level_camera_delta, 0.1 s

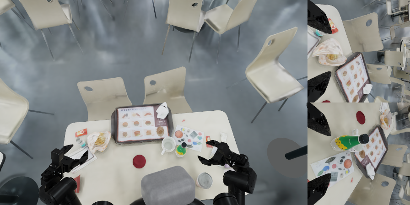R 283 1148 277, -60 67 45, 59 -1 80, 92. L -415 1104 277, 29 58 76, 94 -1 -34, 92. Camera 1325, 0 89 46, 100 0 0

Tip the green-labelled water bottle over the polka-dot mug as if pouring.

R468514487497486496500
